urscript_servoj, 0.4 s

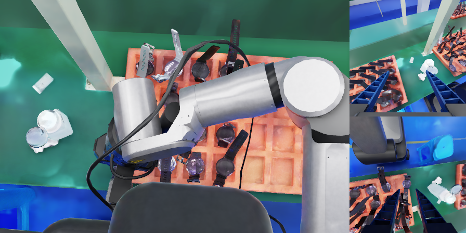R joints -98 -23 88 -105 89 -60 19, 194 104 158, -18 19 -96, 12 98 17, 42. L joints 33 25 56 -125 -88 -77 -37, 240 422 234, 75 -28 -60, -37 -93 -2, 102. Camera 124 -11 1142, 18 1 -98, 7 -100 0
servoj([-1.7137, -0.4027, 1.5407, -1.8406, 1.5580, -1.0454, 0.3296]) # right
rq_move(149) # right
servoj([0.5707, 0.4319, 0.9811, -2.1735, -1.5395, -1.3364, -0.6378]) # left
rq_move(0) # left

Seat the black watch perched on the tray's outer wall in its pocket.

servoj([-1.6777, -0.3646, 1.5870, -1.8226, 1.6332, -1.0019, 0.3853]) # right
rq_move(146) # right
